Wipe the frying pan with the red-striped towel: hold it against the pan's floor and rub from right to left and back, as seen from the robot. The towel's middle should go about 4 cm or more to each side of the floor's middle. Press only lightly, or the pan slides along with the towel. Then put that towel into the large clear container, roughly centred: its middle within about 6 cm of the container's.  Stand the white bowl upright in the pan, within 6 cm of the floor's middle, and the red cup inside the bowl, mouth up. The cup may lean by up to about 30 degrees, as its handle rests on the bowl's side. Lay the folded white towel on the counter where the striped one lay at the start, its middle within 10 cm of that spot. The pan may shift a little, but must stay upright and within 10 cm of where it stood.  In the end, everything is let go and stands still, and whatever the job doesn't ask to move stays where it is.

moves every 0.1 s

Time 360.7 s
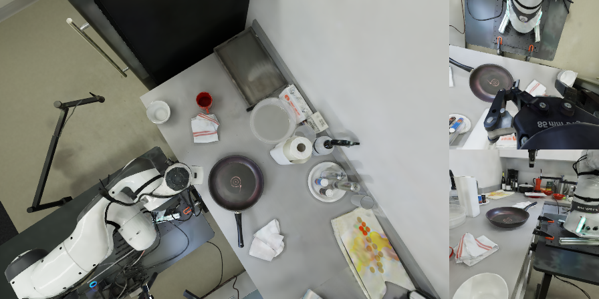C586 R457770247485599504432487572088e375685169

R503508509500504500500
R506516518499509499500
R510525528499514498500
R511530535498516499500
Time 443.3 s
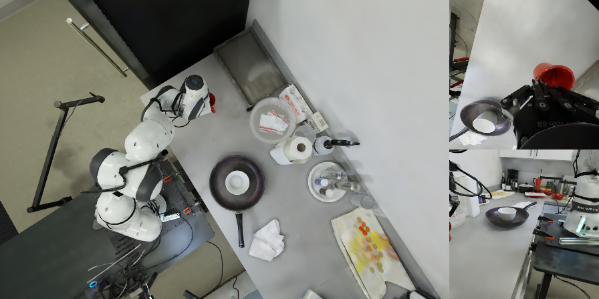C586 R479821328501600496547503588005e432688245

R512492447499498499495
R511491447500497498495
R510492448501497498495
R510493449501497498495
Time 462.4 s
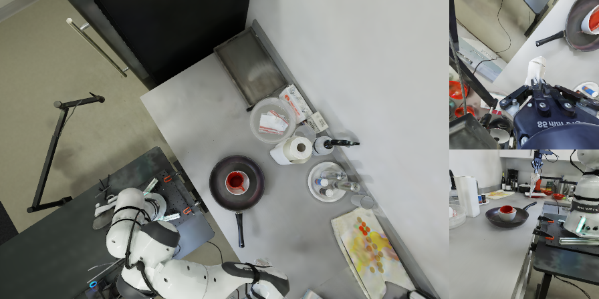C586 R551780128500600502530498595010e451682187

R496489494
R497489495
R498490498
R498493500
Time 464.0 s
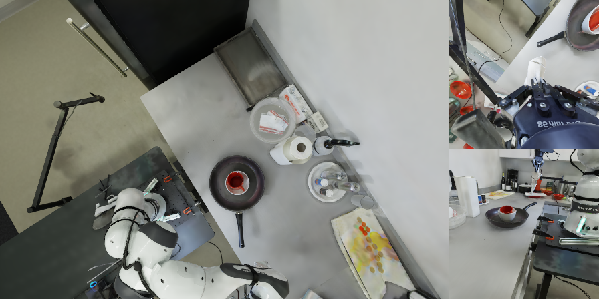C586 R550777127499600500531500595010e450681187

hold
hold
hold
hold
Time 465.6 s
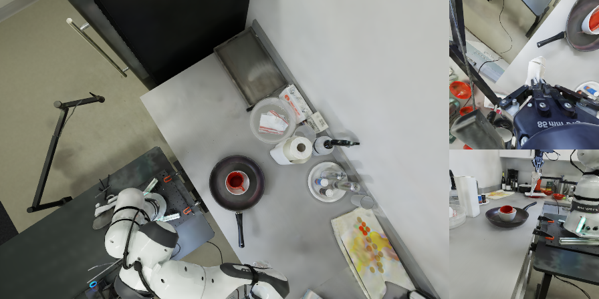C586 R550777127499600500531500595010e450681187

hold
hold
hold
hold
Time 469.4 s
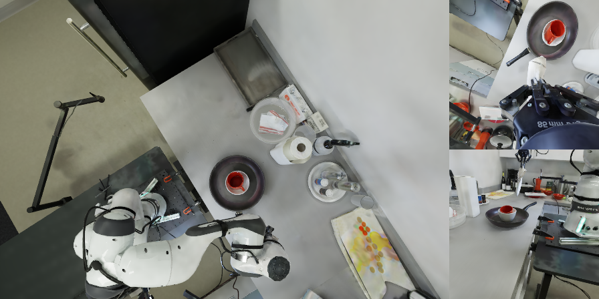C586 R543771181500600501550500586010e428672195

R480496547499509500491
R480497547499509500491
R480497546499509500491
R480498545499509500491
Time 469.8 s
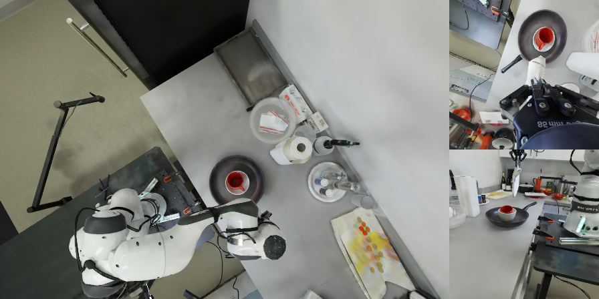C586 R540770196500600500556500583010e424671196

R480498545499509500491
R480498544499509500491
R480499544499509500491
R481499544499509500491
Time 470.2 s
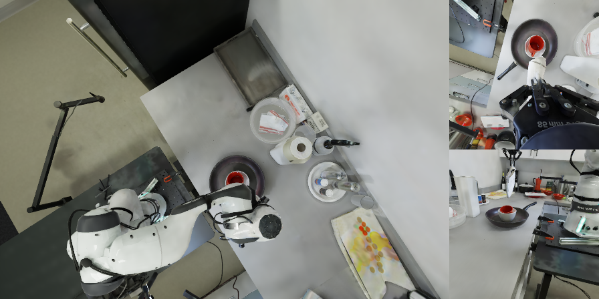C586 R537770210500600500561500579010e422671197

R481499544499509500491
R481499544500509500491
R481499544500509500491
R482499544500509500491
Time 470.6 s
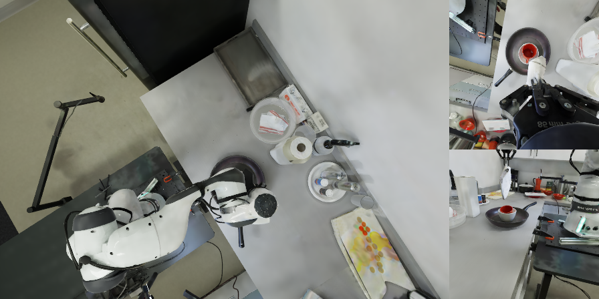C586 R534770225500600500565500576010e421671199

R482500545500510500491
R482500545500510500491
R483500546501510500491
R484501546501510500491
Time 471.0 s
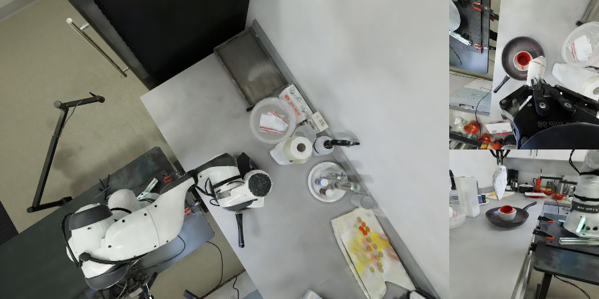C586 R531770239501600499570500572010e421671201

R485501546501510500491
R486502547501510501491
R488503548501510501491
R490505549501510501491
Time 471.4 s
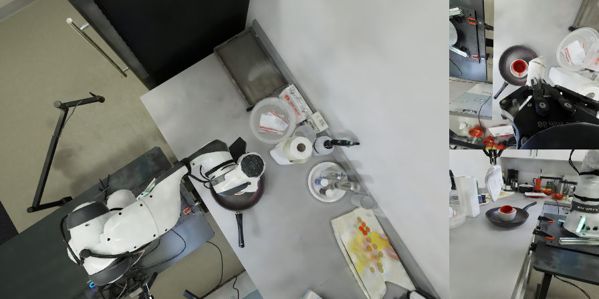C586 R527770252502600499574500567010e421671203

R491507550502510502491
R491510550502510502491
R492513549501510502491
R492516548501510502491
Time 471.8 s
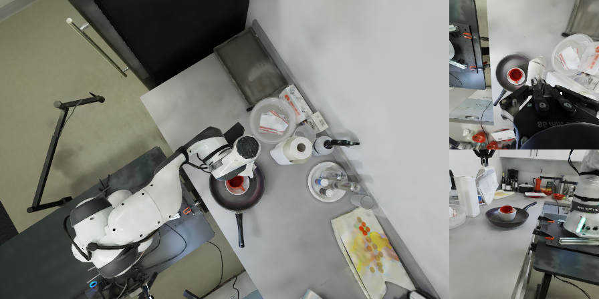C586 R524773266502600499578499562010e424672207

R492518548501510502491
R492520546501510502491
R493522545501511502491
R493524544500511502491
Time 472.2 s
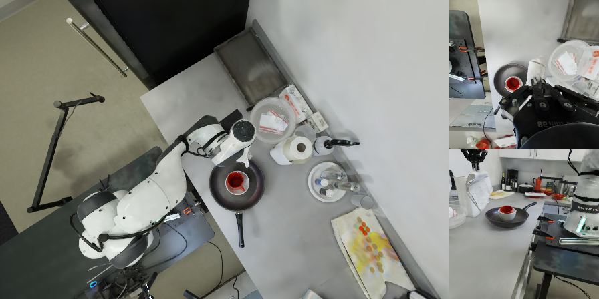C586 R521779280501600500582499557010e430673211

R493526543500510501491
R494527543500510501491
R494528542499509501491
R495528541499509501491
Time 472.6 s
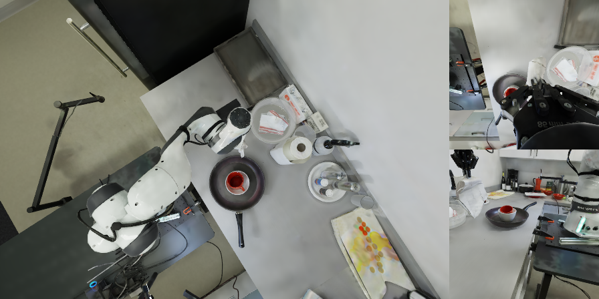C586 R518786292500600501586500551010e435676217

R496528540499509500491
R496528540499510500491
R495529539498510500491
R490530537498510500491
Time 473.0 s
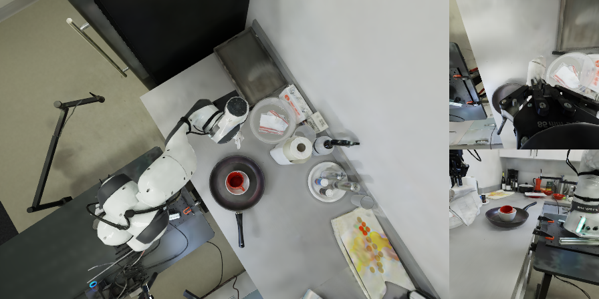C586 R516795304499600501589500545010e441680224

R487531535498510499491
R480532528498508499491
R475533522498506499491
R470531512499504500491
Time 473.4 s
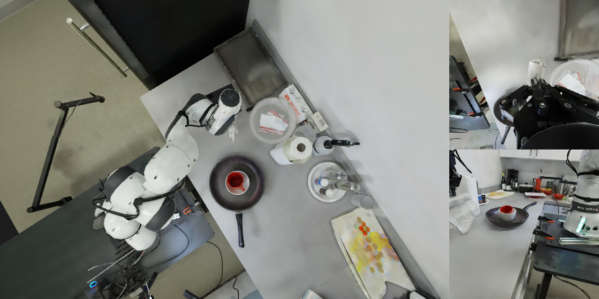C586 R510804313499600501592500540010e444683229

R465531504499504500491
R461530496499503499491
R459529491499503499491
R457527489498503499491
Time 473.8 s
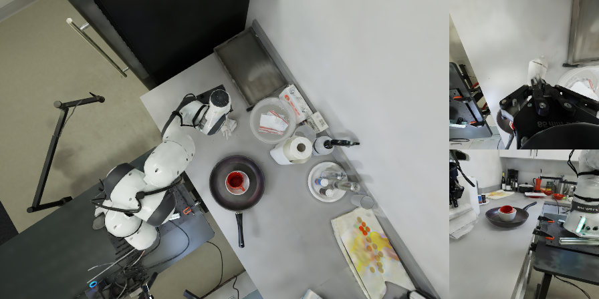C586 R499814315499600501592501540010e443684232

R456526487498503499491
R457525487499503498491
R457525486499503498491
R457525485499503499491
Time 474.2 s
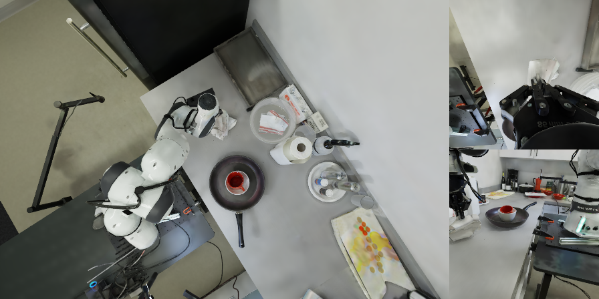C586 R487823314499600501592501540010e441684234

R458525485499503499491
R459526486499503499491
R460528486499503498491
R461531487499502499491
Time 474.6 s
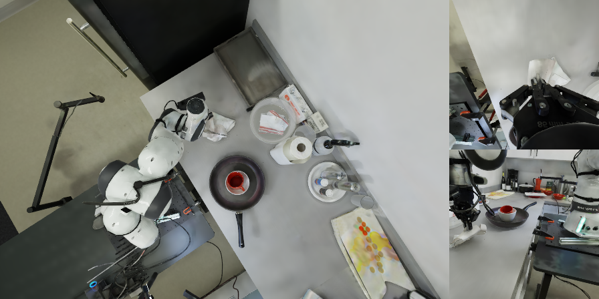C586 R475831312499600501592501540010e440685236

R462533488499502499491
R466536488498503499491
R471536489498503499491
R480528490499503499491
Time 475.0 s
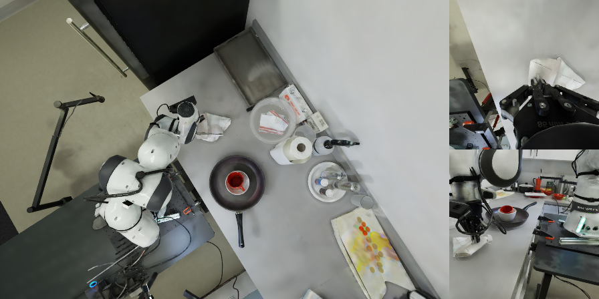C586 R465840310499600501592501540010e439687240

R485525491499503499491
R490523492499503498491
R491521492499503498491
R491520493499503498491
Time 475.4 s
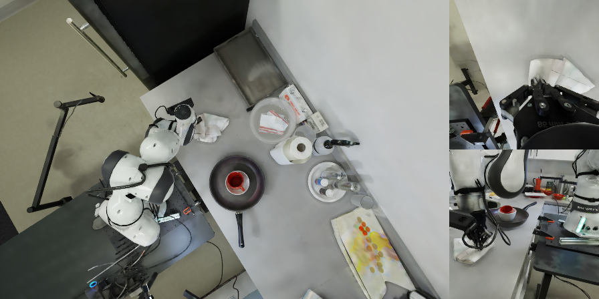C586 R461847310499600501592501539010e440690245

R493515493499502499491
R495513493
R497511493499502499491
R497511493499503498491
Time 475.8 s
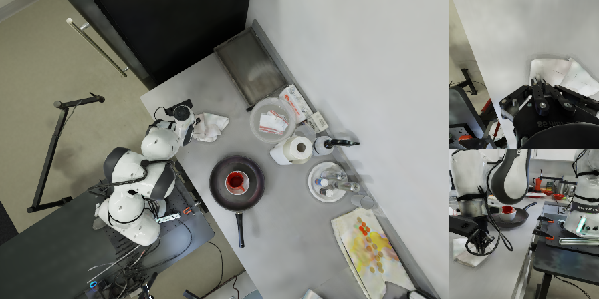C586 R459850309499600501592501540009e440692247

R497511494499503498491
R496512494499503498491
R496510494
R498508494
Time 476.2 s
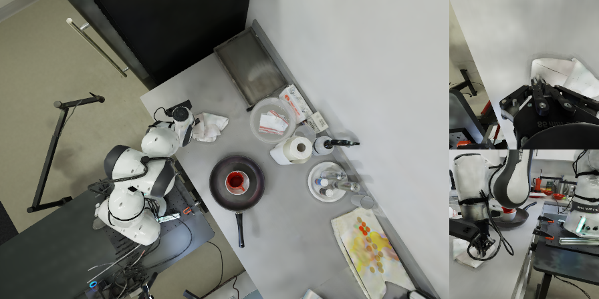C586 R458853309499600501592500539009e440694249

R499505494
R500503494498502499531
R501502494498502499531
R501502494498502499529
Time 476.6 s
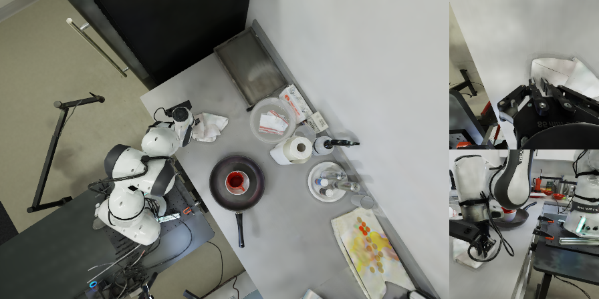C586 R458854309499600501592500539025e440694249

R500502495498502499519
R500501496499501500510
R499500497
R500500497e496499501
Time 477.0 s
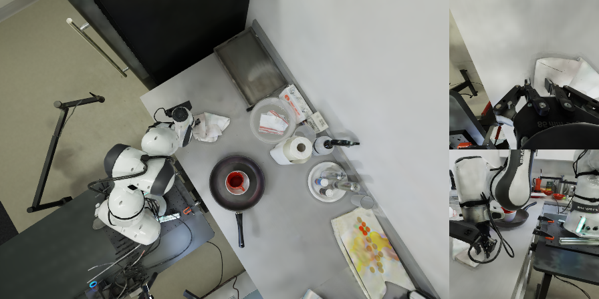C586 R458854308500600500593500538040e439694250

R500499497e496499501
R499499498
R498499500
R499498500
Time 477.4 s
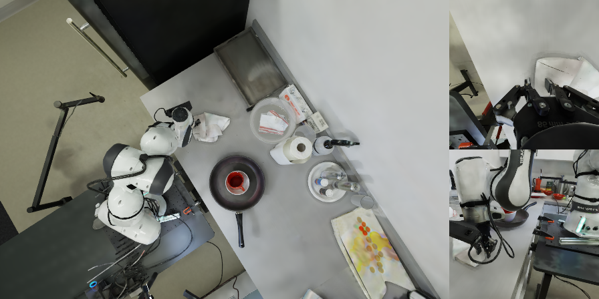C586 R458855308500600500593500537040e439694250

hold
hold
hold
hold
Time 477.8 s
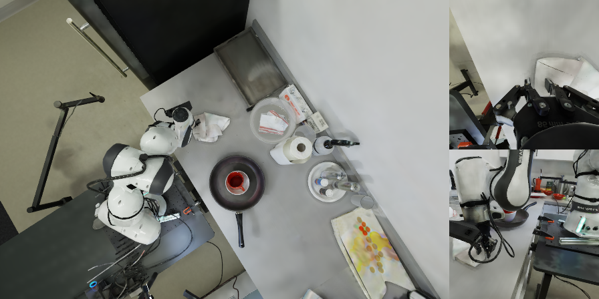C586 R458855308499600500593501538040e439694250

hold
hold
hold
hold
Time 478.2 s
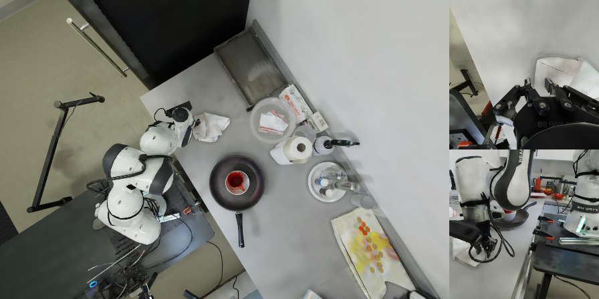C586 R458854308500600500593500538040e438694250

hold
hold
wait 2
R500487500
R500474500
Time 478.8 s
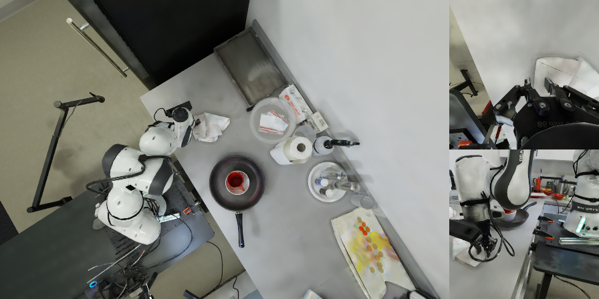C586 R458853308500600500593500538040e438693249

R500455500499500500517
R498440498499500500517
R497430497499500500531
R498427495499500500522
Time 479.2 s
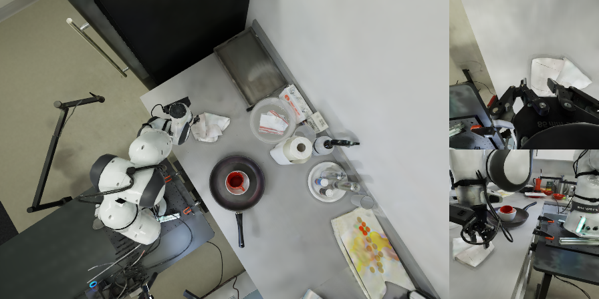C586 R458838310501600500593499537060e433685240

R498436493499500501528
R499447492499500501521
R500467493499500501512
R500484494
